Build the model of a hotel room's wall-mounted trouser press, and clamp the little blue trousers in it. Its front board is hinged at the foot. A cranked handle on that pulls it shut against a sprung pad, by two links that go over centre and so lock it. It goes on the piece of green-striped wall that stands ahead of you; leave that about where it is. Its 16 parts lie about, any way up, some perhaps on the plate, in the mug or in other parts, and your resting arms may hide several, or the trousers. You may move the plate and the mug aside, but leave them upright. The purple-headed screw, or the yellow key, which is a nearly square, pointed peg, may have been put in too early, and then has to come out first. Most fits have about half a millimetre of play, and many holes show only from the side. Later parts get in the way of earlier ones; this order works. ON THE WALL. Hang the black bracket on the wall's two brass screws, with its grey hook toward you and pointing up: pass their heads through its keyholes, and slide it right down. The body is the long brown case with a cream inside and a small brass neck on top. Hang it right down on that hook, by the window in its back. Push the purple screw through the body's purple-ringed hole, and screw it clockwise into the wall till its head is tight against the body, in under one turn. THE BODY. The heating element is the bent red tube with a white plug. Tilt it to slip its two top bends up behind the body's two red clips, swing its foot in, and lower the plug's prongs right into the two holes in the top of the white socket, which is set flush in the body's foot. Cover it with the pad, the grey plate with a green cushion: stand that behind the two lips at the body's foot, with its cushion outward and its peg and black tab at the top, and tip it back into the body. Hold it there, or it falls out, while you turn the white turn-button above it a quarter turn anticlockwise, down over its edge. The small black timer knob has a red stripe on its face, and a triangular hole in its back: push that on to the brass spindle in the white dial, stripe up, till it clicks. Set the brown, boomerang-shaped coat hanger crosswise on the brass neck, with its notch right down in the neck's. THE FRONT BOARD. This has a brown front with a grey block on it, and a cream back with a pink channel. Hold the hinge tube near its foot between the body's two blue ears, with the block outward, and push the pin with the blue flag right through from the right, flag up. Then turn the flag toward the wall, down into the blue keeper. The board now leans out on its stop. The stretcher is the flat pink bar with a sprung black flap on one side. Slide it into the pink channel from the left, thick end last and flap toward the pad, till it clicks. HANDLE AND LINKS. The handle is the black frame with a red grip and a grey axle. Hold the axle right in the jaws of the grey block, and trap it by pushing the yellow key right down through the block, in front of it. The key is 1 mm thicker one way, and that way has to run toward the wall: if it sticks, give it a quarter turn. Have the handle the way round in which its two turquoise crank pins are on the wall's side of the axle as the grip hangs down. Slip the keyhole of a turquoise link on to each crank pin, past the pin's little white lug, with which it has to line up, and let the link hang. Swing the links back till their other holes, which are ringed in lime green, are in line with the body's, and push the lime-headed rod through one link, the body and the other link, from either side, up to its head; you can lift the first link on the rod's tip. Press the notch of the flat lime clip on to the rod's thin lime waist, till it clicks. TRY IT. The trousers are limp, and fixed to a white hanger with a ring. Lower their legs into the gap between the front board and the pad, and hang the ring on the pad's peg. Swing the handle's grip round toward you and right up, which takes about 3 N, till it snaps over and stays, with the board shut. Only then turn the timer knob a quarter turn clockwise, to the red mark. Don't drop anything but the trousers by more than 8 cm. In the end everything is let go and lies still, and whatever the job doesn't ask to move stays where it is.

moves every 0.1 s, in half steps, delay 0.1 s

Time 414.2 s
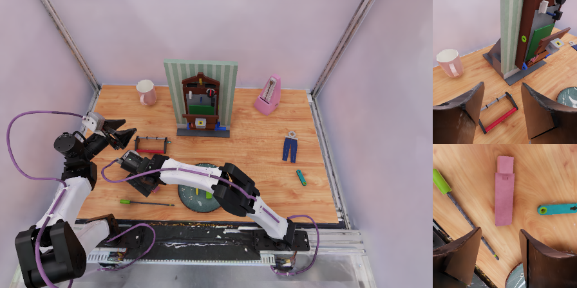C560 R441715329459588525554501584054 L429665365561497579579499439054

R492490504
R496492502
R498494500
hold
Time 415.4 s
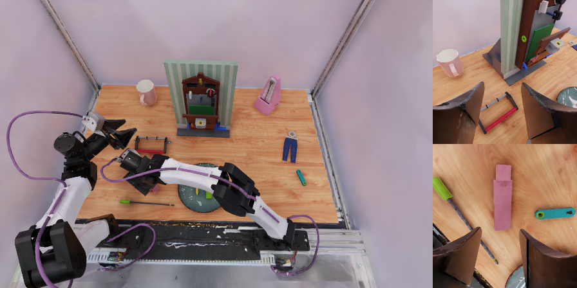C560 R439714331457586528555501584054 L429665365561497579579499439054

R496562506
R498556506
R502544504
R504542504
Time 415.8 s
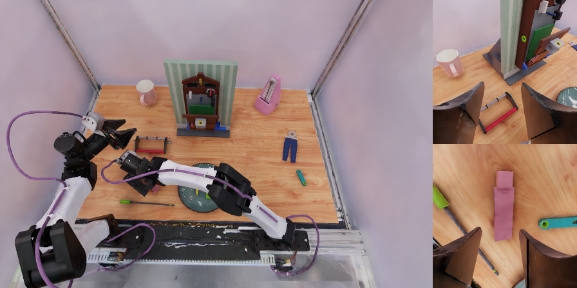C560 R437719332456585528555501584054 L429665365561497579579499439054

R506542504
R506546504498500494500
R506550504498500494500
R508550502498500494500
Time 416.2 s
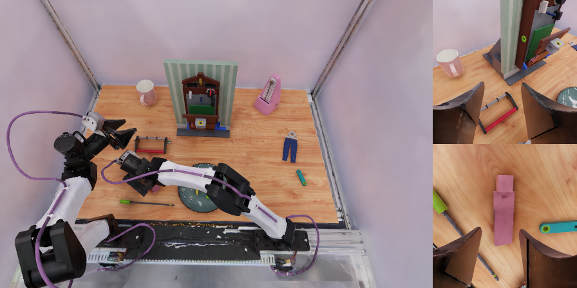C560 R436721332456585528555501584054 L429665365561497579579499439054

R508542502498500494500
R510534501498500494500
R512532501498500494500
R514532499498500492500
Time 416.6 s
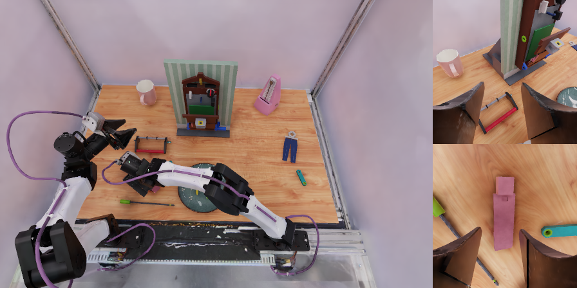C560 R435723332455585528555501584054 L429665365561497579579499439054

R512532499498500494500
R514532499498500494500
R512530499498500494500
R514526499498500494500
R510518497
R508510498
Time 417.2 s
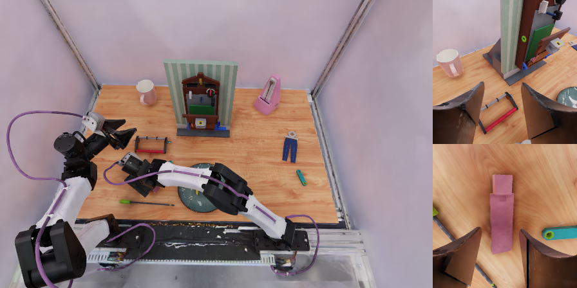C560 R436726333457586528555501583054 L429665365561497579579499439054

hold
hold
hold
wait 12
R500498498498500500460
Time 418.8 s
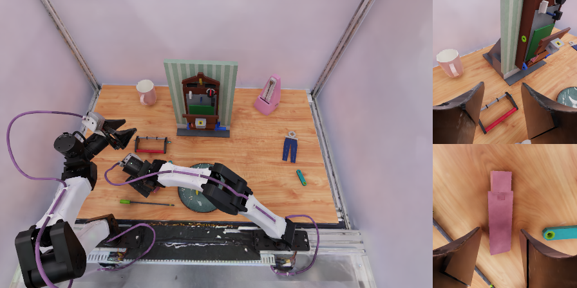C560 R437727333458586527555500584054 L429665365561497579579499439054

R500498498498500500460
R500498498498500500460
R500498496498500500470
R500498496498500500470
